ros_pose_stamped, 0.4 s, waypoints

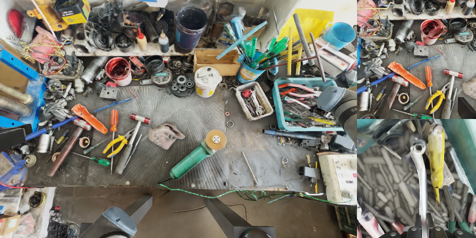R 564 -605 55, 9 14 -99, -88 48 -1, 10. L 376 362 428, 49 -1 -87, 0 -100 1, 88. Camera 294 -10 795, 28 1 -96, 2 -100 -1
right_pose: {position: {x: 0.5637, y: -0.6047, z: 0.0552}, orientation: {x: -0.510, y: 0.856, z: 0.038, w: 0.073}}
right_gripper: {position: 0.0100}
left_pose: {position: {x: 0.3764, y: 0.3618, z: 0.4283}, orientation: {x: 0.968, y: 0.000, z: 0.252, w: 0.007}}
left_gripper: {position: 0.0876}

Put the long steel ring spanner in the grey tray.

right_pose: {position: {x: 0.5353, y: -0.5975, z: 0.0971}, orientation: {x: -0.512, y: 0.845, z: -0.020, w: 0.153}}
right_gripper: {position: 0.0001}
